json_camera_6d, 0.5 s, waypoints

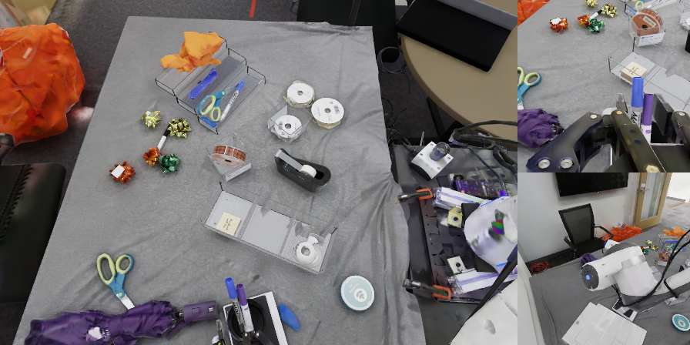R -48 262 566, -26 -49 83, 96 -25 14, 32. Camera 852, 0 -45 -89
{"arm": {"position": [-0.048, 0.262, 0.566], "rotation": [-0.138, -0.832, -0.538, 0.957, -0.252, 0.145], "gripper": 0.032}}

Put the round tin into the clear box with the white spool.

{"arm": {"position": [0.005, 0.263, 0.549], "rotation": [0.010, -0.928, -0.373, 0.992, -0.036, 0.117], "gripper": 0.085}}
